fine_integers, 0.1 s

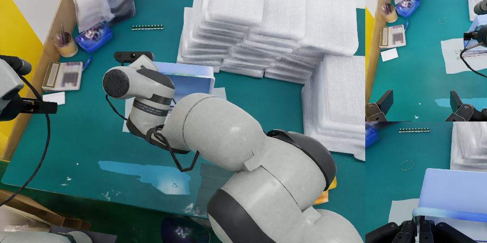R 604 206 183, 60 3 -80, 10 -99 3, 6. L 348 398 394, 47 2 -88, 2 -100 -1, 88. Camera 78 -17 957, 44 6 -90, 14 -99 0
60385,20591,18278,-29746,-1659,-9963,558,34825,39831,39356,-30339,-205,-7666,8756

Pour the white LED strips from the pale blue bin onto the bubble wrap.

58286,19100,18566,-30794,-1099,-6825,2,34825,39832,39357,-30339,-206,-7666,8820
